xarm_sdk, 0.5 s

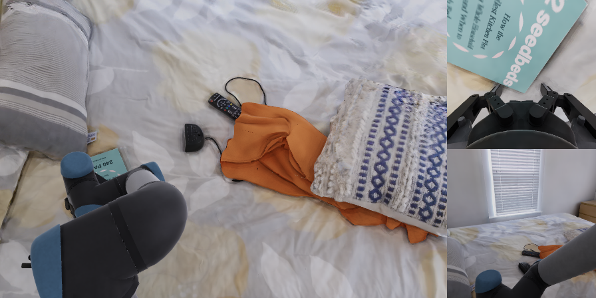R 367 476 20, -21 10 -97, -46 -89 1, 85. Camera -15 35 1208, 50 6 -86, 12 -99 0
arm.set_servo_cartesian([367.1, 476.0, 19.9, 179.7, 13.6, -27.2])
arm.set_gripper_position(849)

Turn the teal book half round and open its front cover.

arm.set_servo_cartesian([374.7, 459.9, 32.4, 179.5, 13.2, -26.9])
